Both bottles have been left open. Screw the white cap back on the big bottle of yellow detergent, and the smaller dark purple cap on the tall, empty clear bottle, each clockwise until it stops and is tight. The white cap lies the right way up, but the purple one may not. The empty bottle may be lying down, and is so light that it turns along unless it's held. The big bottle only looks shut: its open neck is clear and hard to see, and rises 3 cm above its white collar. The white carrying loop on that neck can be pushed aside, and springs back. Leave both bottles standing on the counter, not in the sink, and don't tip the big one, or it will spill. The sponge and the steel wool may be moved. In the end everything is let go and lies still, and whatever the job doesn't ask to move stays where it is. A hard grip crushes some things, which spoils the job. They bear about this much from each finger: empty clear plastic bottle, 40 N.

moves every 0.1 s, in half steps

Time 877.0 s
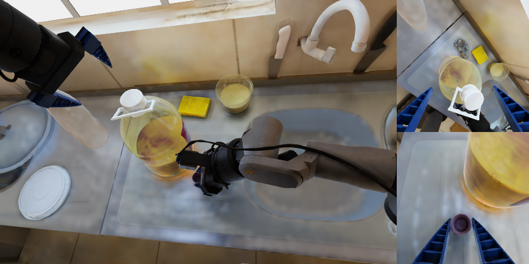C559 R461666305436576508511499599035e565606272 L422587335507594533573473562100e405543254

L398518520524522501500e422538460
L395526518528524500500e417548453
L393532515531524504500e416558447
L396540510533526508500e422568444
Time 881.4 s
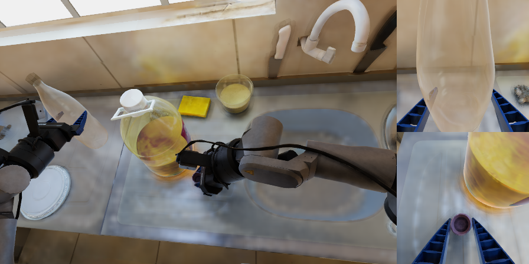C559 R461666305436576508511499599035e565606272 L369636357512534593599500488083e377614228

L500500500500500500493
L500500500500500500493
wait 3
L500488500
L500476500
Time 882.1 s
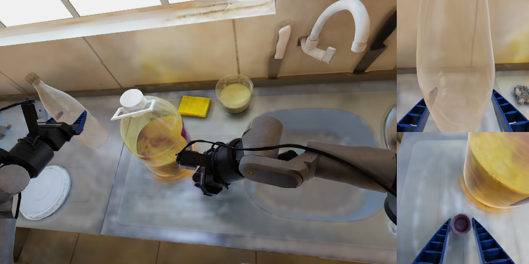C559 R461666305436576508511499599035e565606272 L369635357512534593599500488083e376613228

L500468500
L500478500
L500480500
L500476500
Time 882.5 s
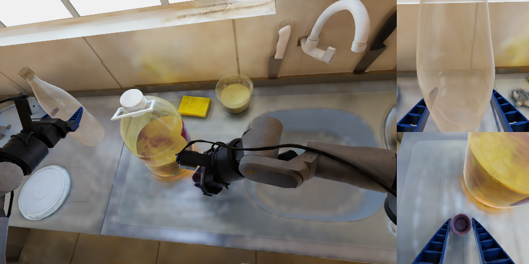C559 R461666305436576508511499599035e565606272 L369630357512534593599500488083e375610228

L500468500
L500476498
L500490498
hold
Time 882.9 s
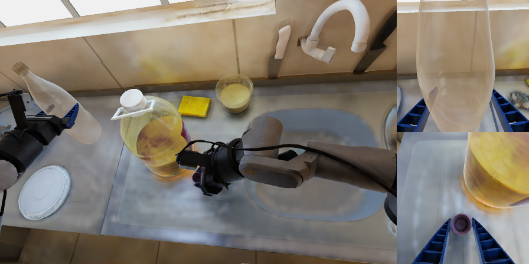C559 R461666305436576508511499599035e565606272 L369626357511534593599500488083e375609228

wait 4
L509504495500502498490e499502496
L534512481495510495490e503516490
L565522459493520491490e507534479
L590520435494530487490e514550466
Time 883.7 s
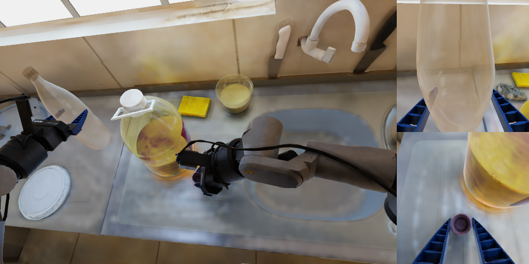C559 R461666305436576508511499599035e565606272 L380629351523537590597495477083e376613225

L605516411496536486490e520558453
L606504391499540490490e525562444
L600494371503542494490e532562439
L588488361508542499490e538560436
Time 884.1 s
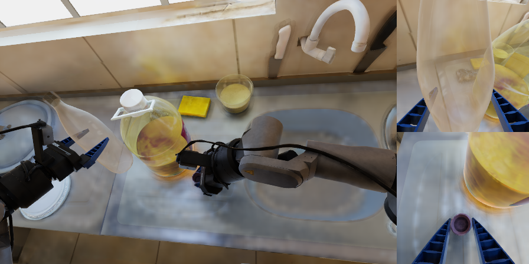C559 R461666305436576508511499599035e565606272 L402630326552535578585489448083e381625214

L575490357509538505490e542552436
L560492365511534507490e542544440
L546496381511528509490e539534446
L532500409507518509490e533524459
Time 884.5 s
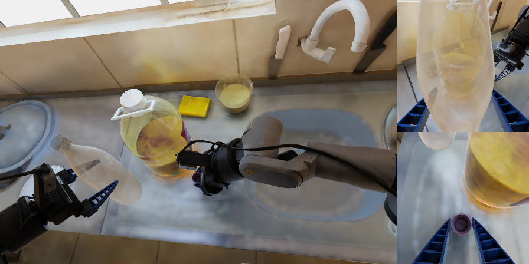C559 R461666305436576508511499599035e565606272 L414629300567534566571497429083e389633203

L519502445505510507490e521514475
L505500479e509506491
hold
hold
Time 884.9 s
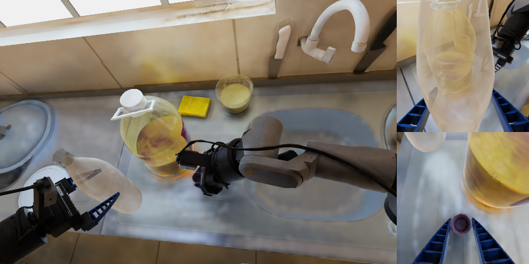C559 R461666305436576508511499599035e565606272 L416629295568535564568500427083e391635200

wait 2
L500506500
L500512500
L500514500
L500514500
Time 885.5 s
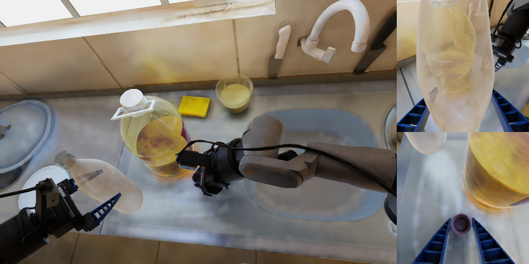C559 R461666305436576508511499599035e565606272 L416631295568534564568501427083e392636200

L500512500e514520516
L500512500e515522518
L501504504
L498506502
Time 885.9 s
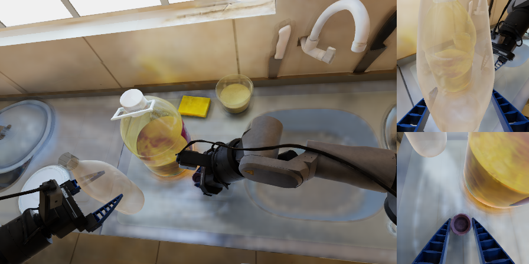C559 R461666305436576508511499599035e565606272 L416633295568534564568500427083e395639202

L498508502
L500510500
L502508500
L500510500e509512509
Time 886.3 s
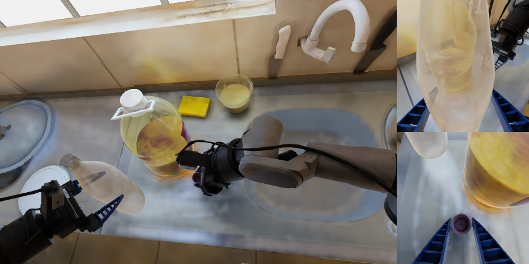C559 R461666305436576508511499599035e565606272 L416634295569534564568500427083e395640202

L500510500e510512511
L500506502
L498510502
L498512500
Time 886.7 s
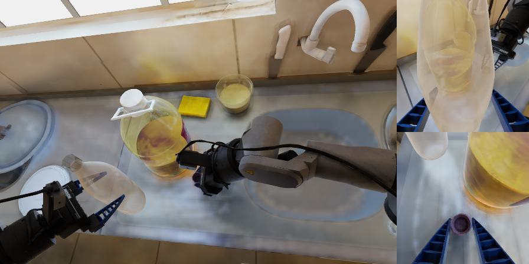C559 R461666305436576508511499599035e565606272 L416635295569533564568501427083e397641203

L498512500
L498510500
L498510500
L498510500
L498510500
L498510500
L498510500
L498510500
L498510500
L498510498
L498510498
L498512500
L496512501
L496510499496500501519
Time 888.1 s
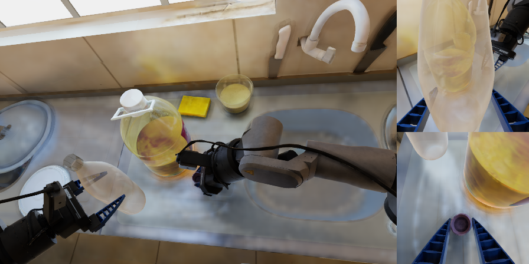C559 R461666305436576508511499599035e565606272 L416635295569533564568501427086e397641203

L498510498496500501519
L500506500498500500513
hold
hold
